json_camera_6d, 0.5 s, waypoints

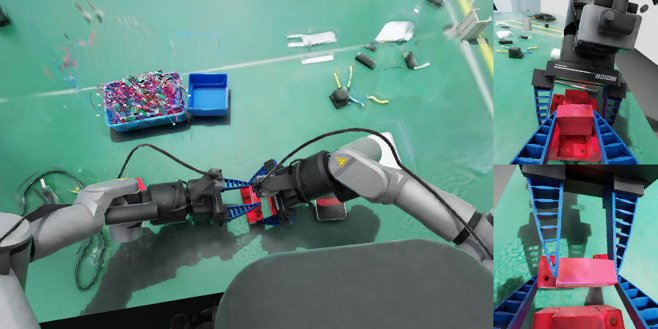R 23 91 846, -67 37 64, -23 -93 29, 90. L 10 72 801, 95 -9 30, 23 85 -48, 45. Camera 873, 0 -30 -95
{"right": {"position": [0.023, 0.091, 0.846], "rotation": [-0.703, -0.042, -0.710, -0.235, -0.929, 0.287], "gripper": 0.090}, "left": {"position": [0.010, 0.072, 0.801], "rotation": [0.208, -0.527, -0.824, 0.229, 0.845, -0.483], "gripper": 0.045}}

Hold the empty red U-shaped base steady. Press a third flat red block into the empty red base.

{"right": {"position": [0.023, 0.091, 0.846], "rotation": [-0.703, -0.041, -0.710, -0.235, -0.929, 0.287], "gripper": 0.049}, "left": {"position": [0.011, 0.082, 0.807], "rotation": [0.251, -0.352, -0.902, 0.235, 0.926, -0.296], "gripper": 0.000}}
